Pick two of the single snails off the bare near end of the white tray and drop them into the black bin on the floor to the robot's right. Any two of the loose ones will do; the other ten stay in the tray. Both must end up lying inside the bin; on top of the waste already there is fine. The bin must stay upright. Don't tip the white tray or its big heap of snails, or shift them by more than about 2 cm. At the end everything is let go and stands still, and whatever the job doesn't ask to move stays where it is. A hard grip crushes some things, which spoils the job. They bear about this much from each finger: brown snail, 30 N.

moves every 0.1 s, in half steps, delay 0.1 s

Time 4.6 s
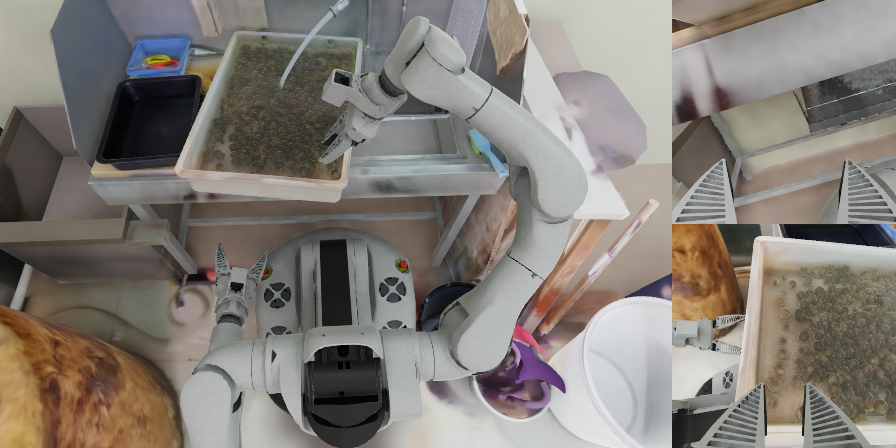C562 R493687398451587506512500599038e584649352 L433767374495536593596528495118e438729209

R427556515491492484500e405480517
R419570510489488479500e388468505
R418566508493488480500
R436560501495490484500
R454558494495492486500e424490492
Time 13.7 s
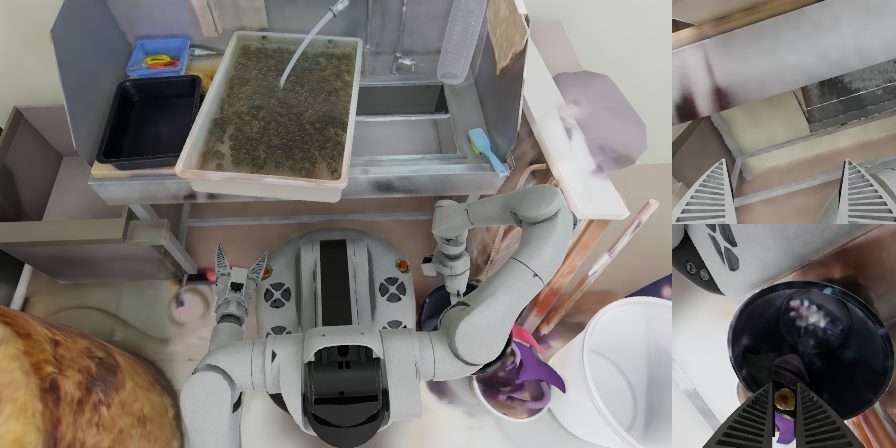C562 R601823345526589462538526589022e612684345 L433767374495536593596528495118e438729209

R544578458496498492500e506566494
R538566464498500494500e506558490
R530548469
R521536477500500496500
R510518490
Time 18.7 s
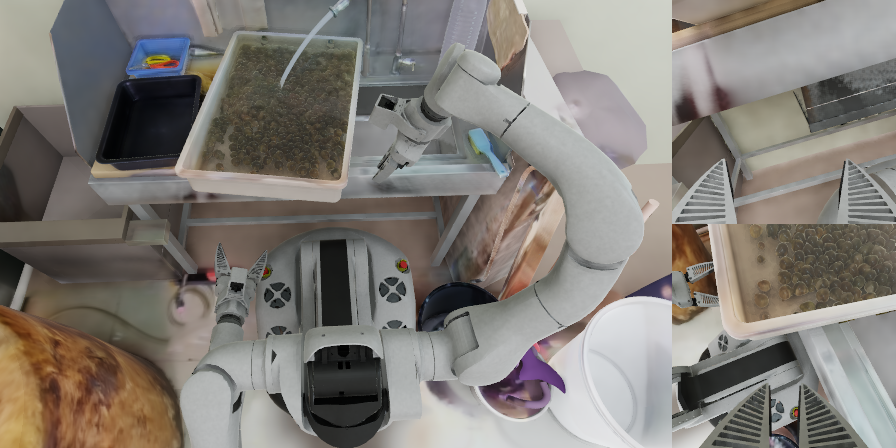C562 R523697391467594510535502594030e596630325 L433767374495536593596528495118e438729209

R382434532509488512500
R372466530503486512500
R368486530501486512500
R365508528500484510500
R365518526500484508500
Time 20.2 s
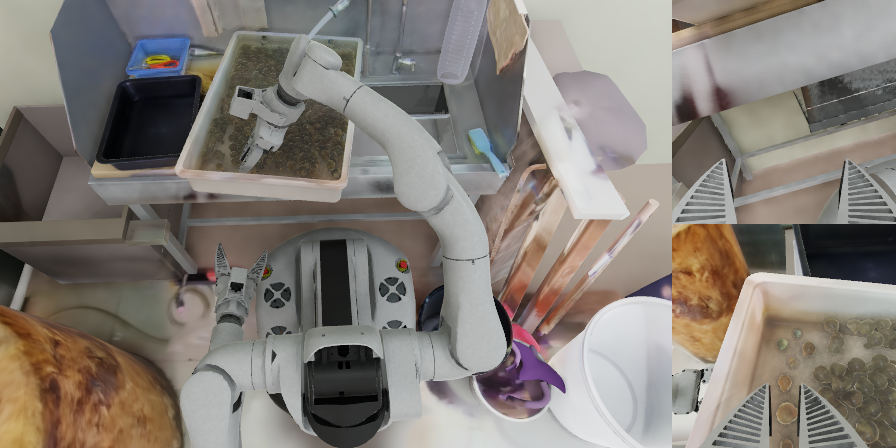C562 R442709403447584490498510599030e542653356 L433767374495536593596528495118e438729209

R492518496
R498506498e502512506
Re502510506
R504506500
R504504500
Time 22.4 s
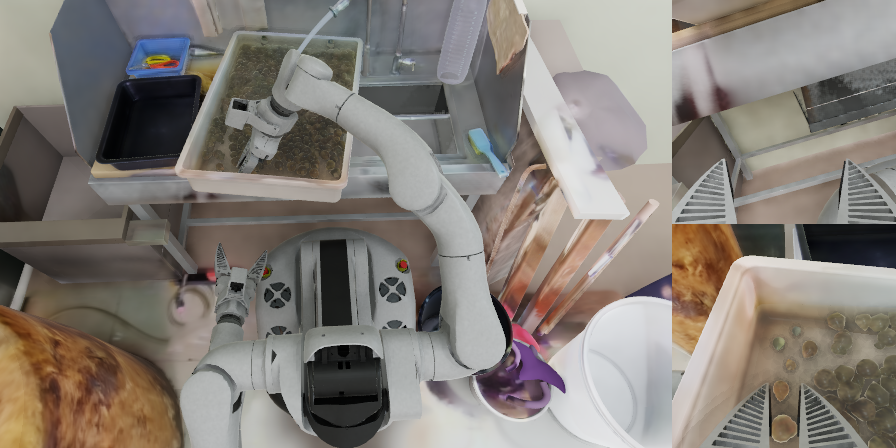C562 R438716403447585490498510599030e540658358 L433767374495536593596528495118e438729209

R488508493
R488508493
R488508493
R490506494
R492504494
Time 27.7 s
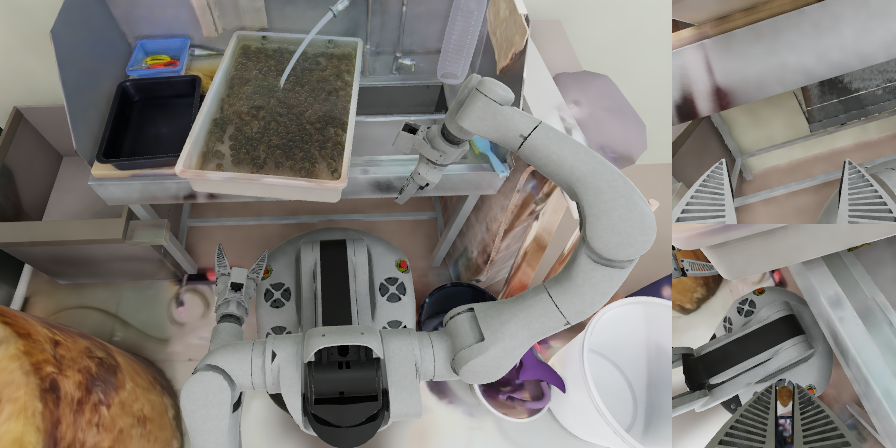C562 R542722386471596498540514591017e610644326 L433767374495536593596528495118e438729209

R564610469488500489500
R562616467486500489500
R560616465486500489500
R560618465486502489500
R560618465488502491500
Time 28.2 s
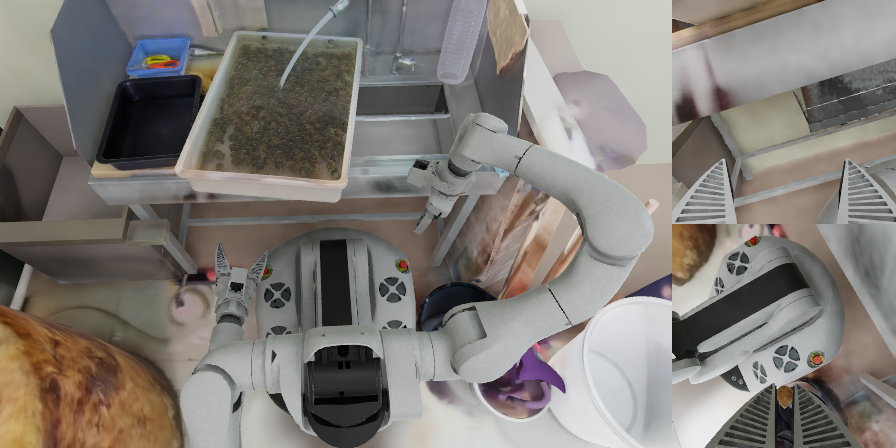C562 R558750378481597487543520588017e616653326 L433767374495536593596528495118e438729209

R560618465488500491500
R558618463488500491500e516544505
R558618463490502492500
R558618461492502492500
R558618459492502492500
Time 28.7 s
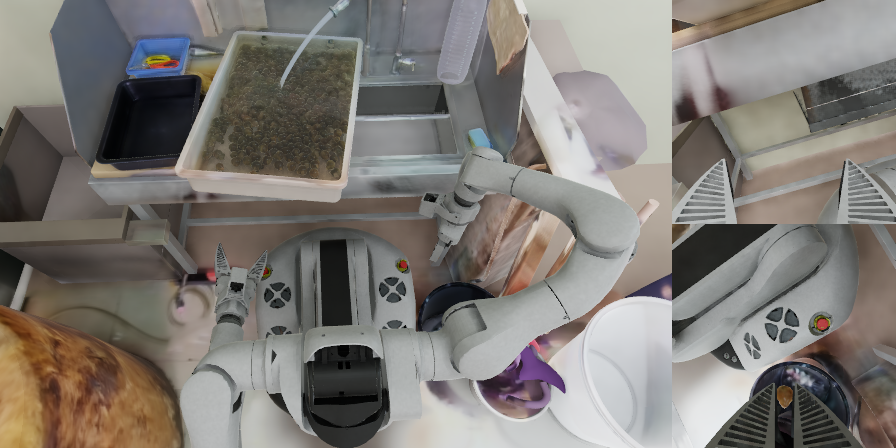C562 R574779370489597479546523586017e620665327 L433767374495536593596528495118e438729209

R560616457492500492500
R562616457492500492500e518574495
R562616457494502492500e519582487
R563618447492506492500
R565614445494504492500
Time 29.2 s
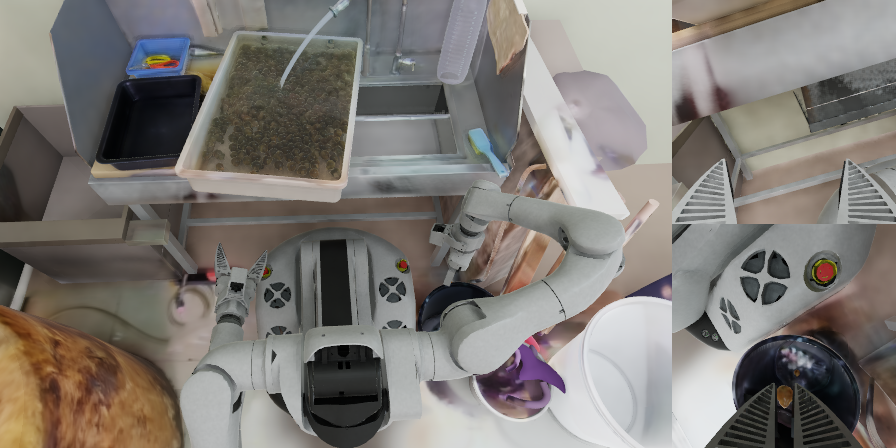C562 R590807361497597475548523585017e624680325 L433767374495536593596528495118e438729209

R567614447496502492500
R560604451498502494500e511562473
R556594451498502494500e512558469
R544578454498502496500
R538564462500502496500
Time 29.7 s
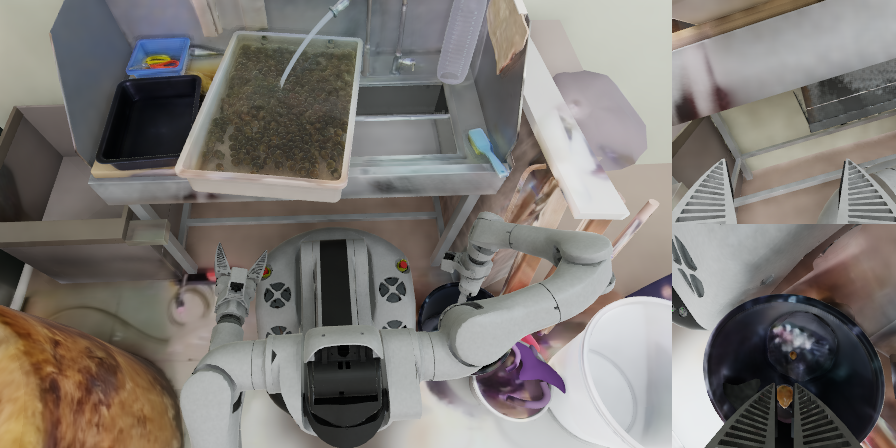C562 R605831350503596473551521583017e626693321 L433767374495536593596528495118e438729209

R529546475
R523534479
R515518489
R506508494
hold
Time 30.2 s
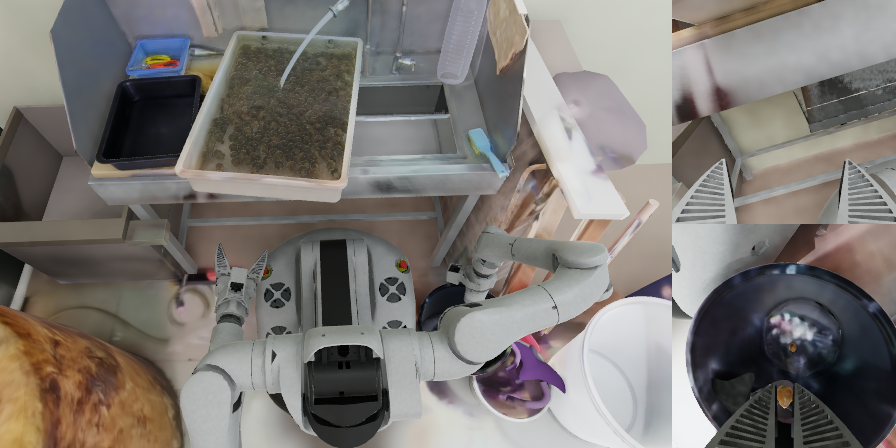C562 R611840345504596474552521583017e627697318 L433767374495536593596528495118e438729209

hold
hold
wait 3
R500500500500500498523
R500500500500500498523
R498500500500500500516
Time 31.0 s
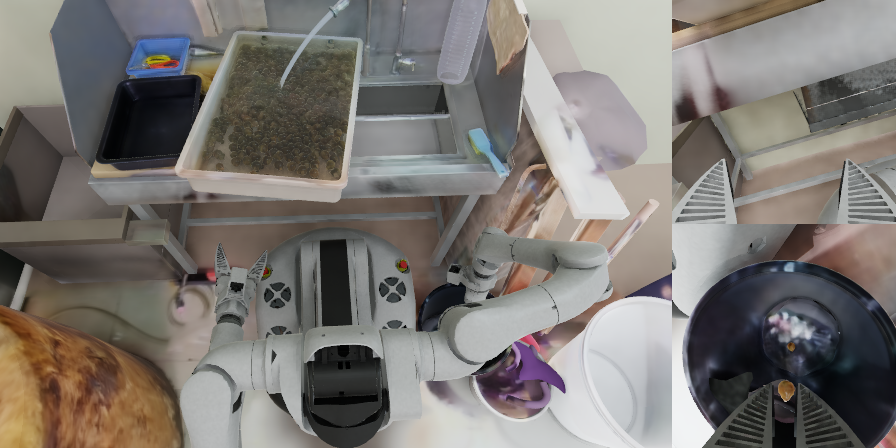C562 R611840345505596474552520583029e627697318 L433767374495536593596528495118e438729209

R498500500500500500505
hold
hold
hold
R492488506
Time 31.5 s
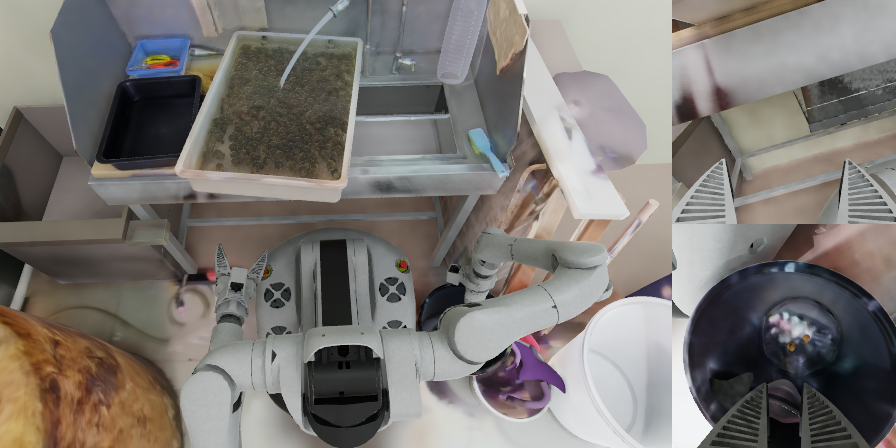C562 R611840345505596474552520583035e627697318 L433767374495536593596528495118e438729209

R486476509
R475460521
R469450527
R469450527
R473454523
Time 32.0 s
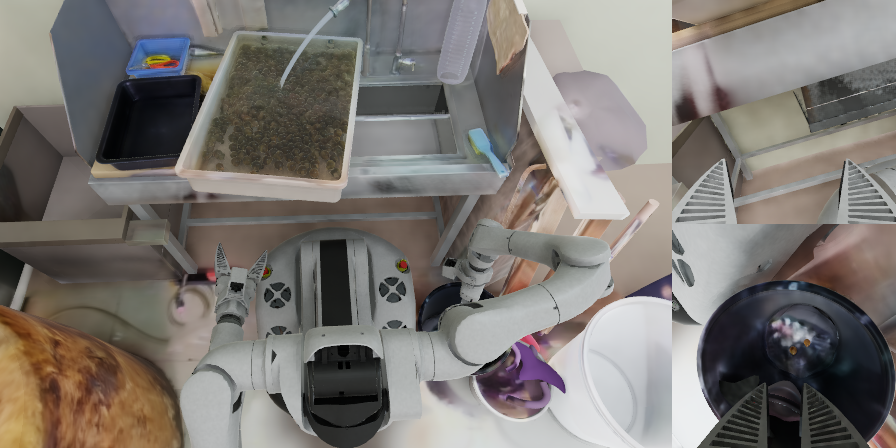C562 R606833348505596474552520583035e627694320 L433767374495536593596528495118e438729209

R479466517
R485476513
R492486506
R496494502
hold
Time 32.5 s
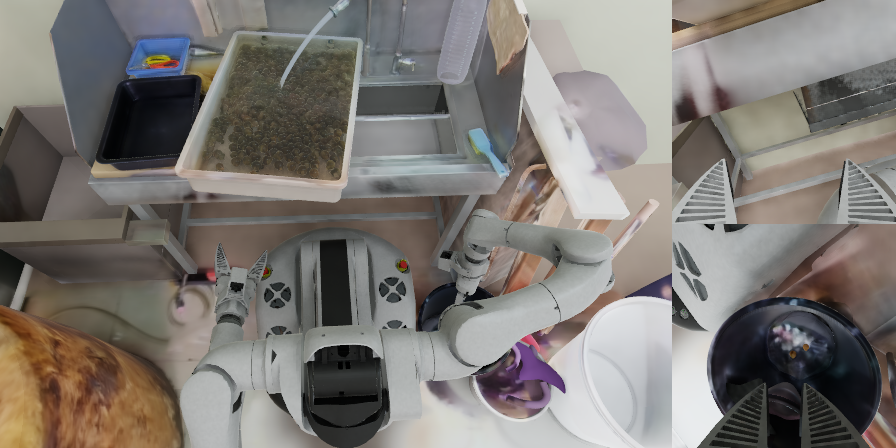C562 R602827351505596474552519583035e626692322 L433767374495536593596528495118e438729209

hold
hold
hold
hold
hold
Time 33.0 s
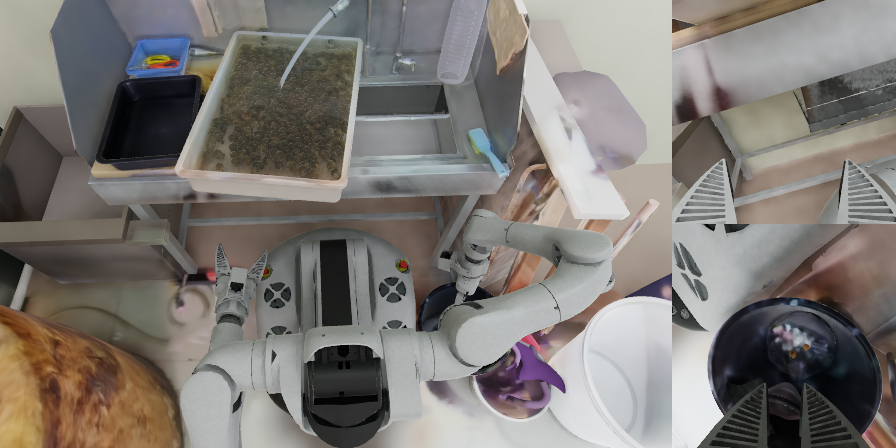C562 R602827351505596474552520583035e626692322 L433767374495536593596528495118e438729209

hold
hold
hold
hold
hold
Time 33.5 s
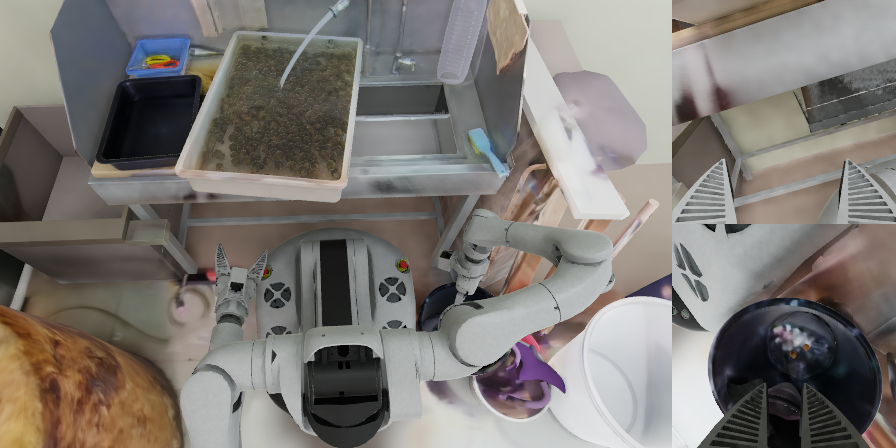C562 R602827351505596474552520583035e626692322 L433767374495536593596528495118e438729209

hold
hold
hold
hold
hold
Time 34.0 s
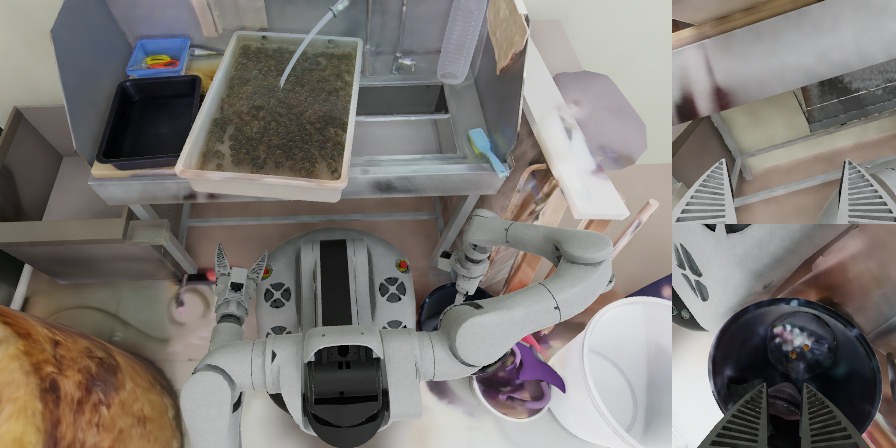C562 R602827351505596474552520583035e626692322 L433767374495536593596528495118e438729209

done
